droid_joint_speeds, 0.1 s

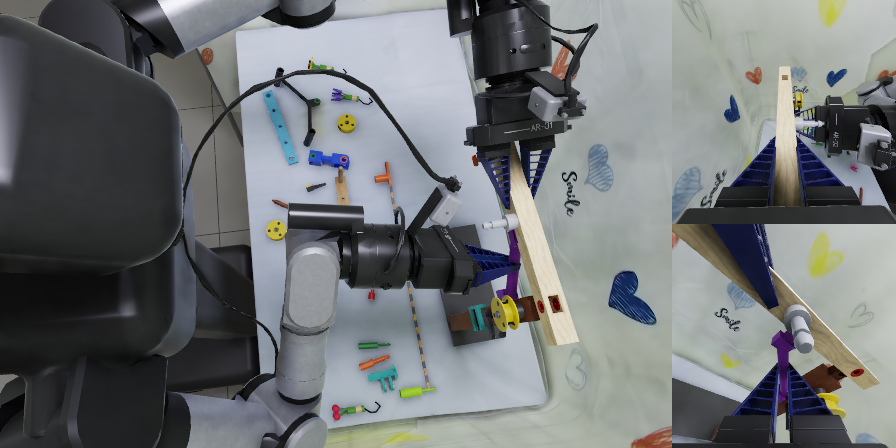R joints -41 -19 43 -125 36 89 -80, 510 -88 380, 99 -7 -11, 3 -71 70, 13. L joints -89 47 -49 -54 -48 -71 -27, 511 -18 443, 4 -90 -44, -100 -5 0, 26. Camera 254 -169 970, 3 27 -96, 99 -12 0

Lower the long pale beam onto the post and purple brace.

[0.00, 0.00, 0.00, 0.00, 0.00, 0.00, 0.00, 1.00, 0.01, 0.00, 0.00, 0.00, -0.01, 0.01, 0.01, 0.88]
